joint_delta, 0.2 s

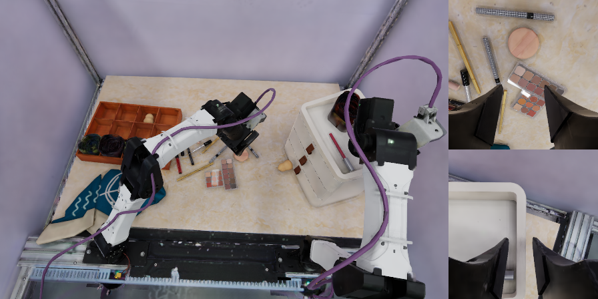R joints -7 67 87 -77 48 50, 214 -443 309, 25 -78 -58, -95 -31 1, 32. L joints -47 131 125 -59 1 1, 354 -66 108, 26 -31 -91, -74 -67 2, 54. Camera -107 -40 894, 50 1 -87, 4 -100 1

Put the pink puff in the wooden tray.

R500500500500500500499 L495512501522482487501
